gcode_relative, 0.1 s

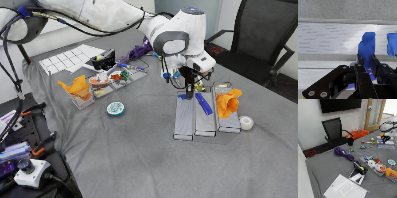R 725 -308 88, 5 -2 -100, 70 71 2, 18. Camera 265 -723 632, 39 62 -68, 81 -58 -6

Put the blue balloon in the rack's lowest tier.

G91 G1 X2.9 Y-1.6 Z-4.7 A0.0 B0.0 C0.0 S0.7
